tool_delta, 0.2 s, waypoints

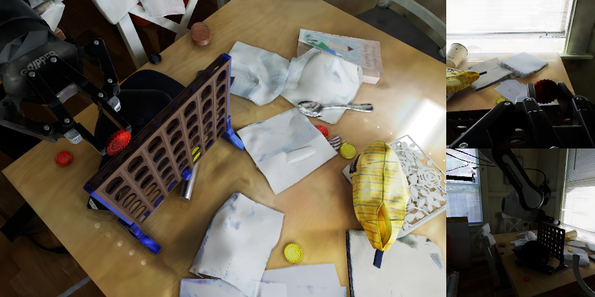R -120 266 151, 72 31 -62, -65 1 -76, 30. Camera 548, 1 89 45, 100 -1 0

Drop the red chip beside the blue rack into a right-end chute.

R493497500500500499470
